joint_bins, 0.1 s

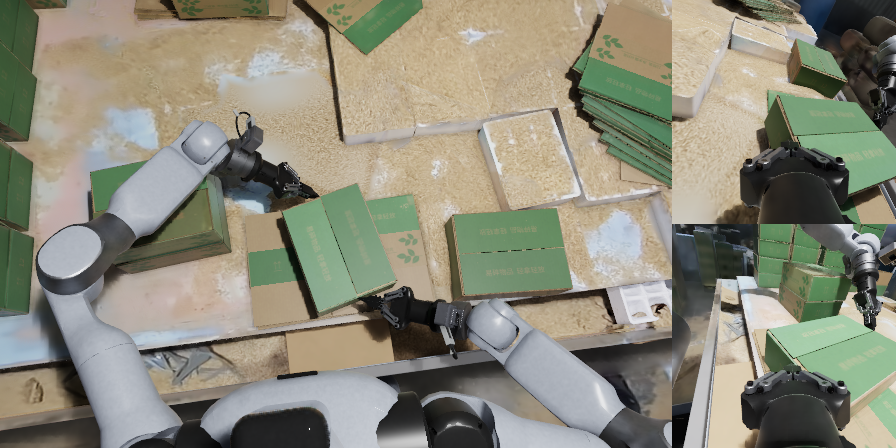R joints -134 18 60 130 30 9 -31, 255 -132 99, 36 81 -47, 93 -32 16, 0. L joints 157 65 -102 -61 -70 17 63, 506 -65 99, -28 -75 -60, -93 6 37, 0. Camera 112 -58 1208, 28 -4 -96, -13 -99 0

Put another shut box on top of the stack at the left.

128 129 130 129 129 127 126 0 127 127 128 126 128 129 128 0
